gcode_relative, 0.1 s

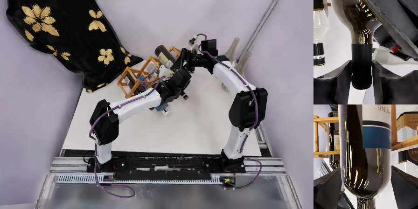R 465 -68 234, 44 77 -46, 35 -62 -70, 73. L 389 -105 227, 86 -22 -46, 30 -52 80, 28. Camera -111 13 854, 49 3 -87, 1 -100 -3

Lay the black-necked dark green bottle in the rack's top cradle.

T1 G91 G1 X1.9 Y-1.3 Z3.1 A-0.2 B0.1 C0.6 S32.3
T2 G91 G1 X2.5 Y-1.2 Z2.1 A-0.1 B0.2 C0.7 S0.0
